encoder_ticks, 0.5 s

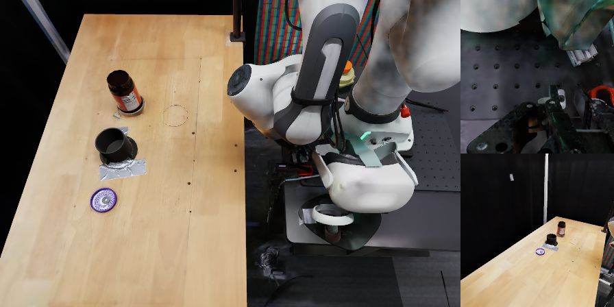R joints 3 7 16 -169 16 141 4, 134 87 21, -58 1 -82, 1 100 0, 24. Camera 320 480 745, 3 -46 -89, -100 -7 0
2087,2131,2228,130,2224,3657,2099,24

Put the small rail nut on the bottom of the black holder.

2085,2106,2233,115,2226,3650,2098,25
